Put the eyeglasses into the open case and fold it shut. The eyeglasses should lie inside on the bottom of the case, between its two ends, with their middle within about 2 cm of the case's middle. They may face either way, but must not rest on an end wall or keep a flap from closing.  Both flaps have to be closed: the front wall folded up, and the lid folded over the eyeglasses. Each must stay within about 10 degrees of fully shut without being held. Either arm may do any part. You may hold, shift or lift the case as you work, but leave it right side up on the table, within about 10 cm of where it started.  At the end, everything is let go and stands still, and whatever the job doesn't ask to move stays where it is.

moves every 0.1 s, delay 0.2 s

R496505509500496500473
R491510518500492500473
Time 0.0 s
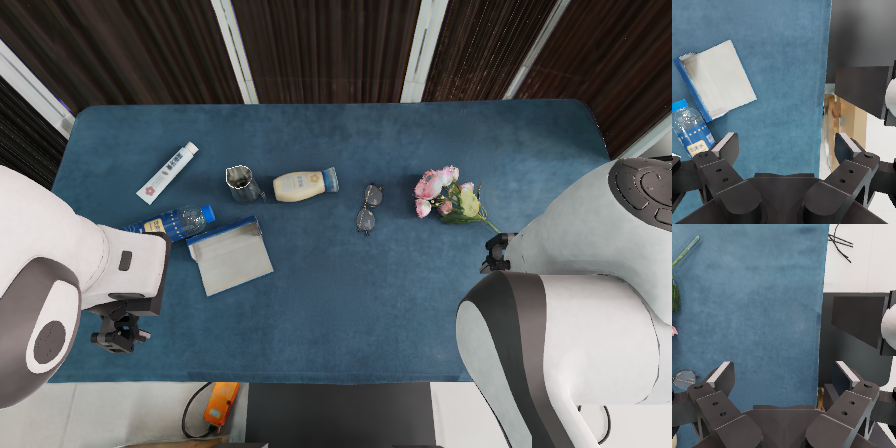C567 R560646280500600499501499400085e558560163 L434646280499600499501499400085e434561162

R483520535500485500476
R476529550499479500485
R469538565498473500494
R465544575497470500500
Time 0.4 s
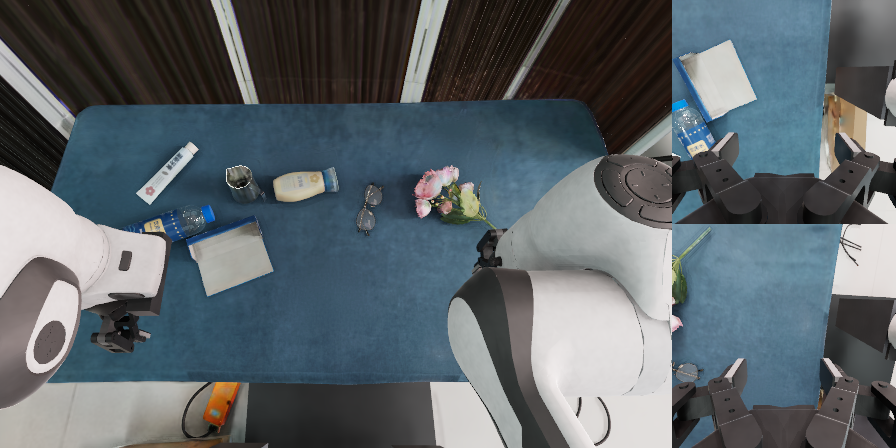C567 R556649286500600501512501401058e559558170 L434646280499600499501499400085e434561162

R463548581497468500500
R463550584497467499500
R463551585497466499500
R463550586498466499500
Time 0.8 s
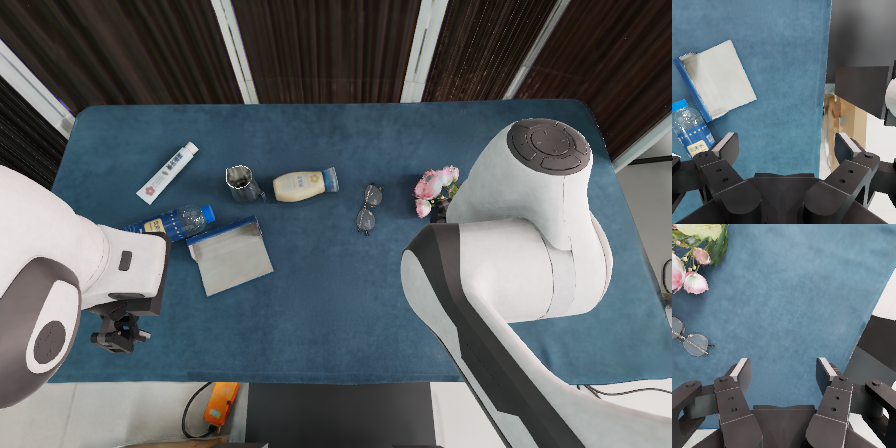C567 R546660305500600502542501409058e558554193 L434646280499600499501499400085e434561162

R463551586498466500500
R463552585498466500500
R464554584499466500500
R464557583499466500500
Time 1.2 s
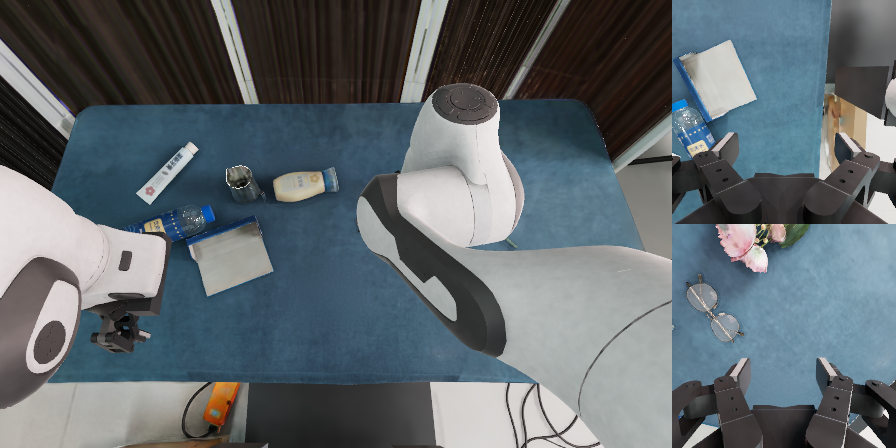C567 R535672327500600501570500428058e554557221 L434646280499600499501499400085e434561162

R469559574499468500500
R473561565500471499500
R483557546500476499500
R490552530500480500500
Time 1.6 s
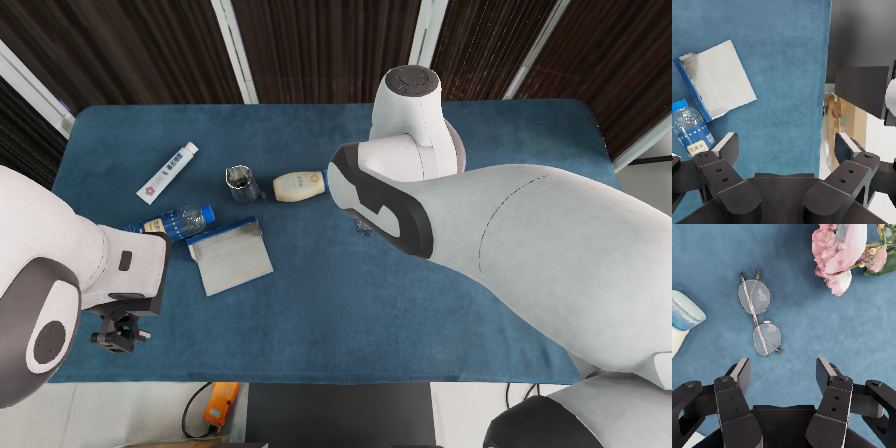C567 R525687346500600499589500454058e550567243 L434646280499600499501499400085e434561162

R496539518500485500500
R499527512501489500500
R500514510501493500500
R500506508501496500500
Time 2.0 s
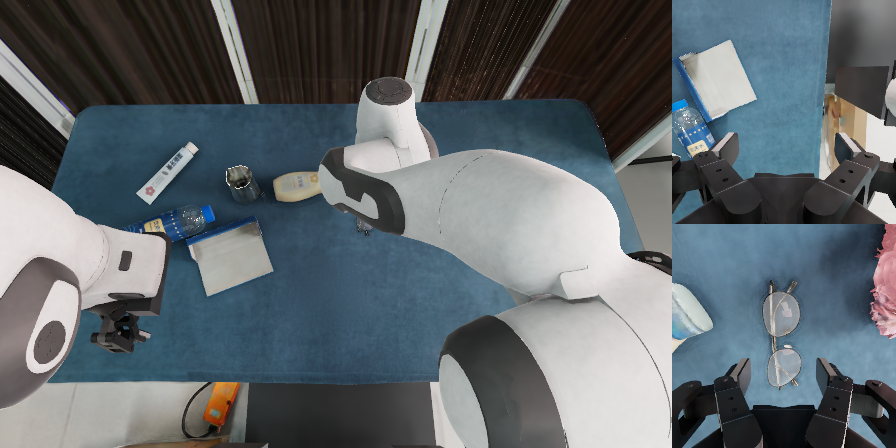C567 R522701351500600498595499469058e548576253 L434646280499600499501499400085e434561162

R499503507501497501500
R499503506
R500504505
R500504504
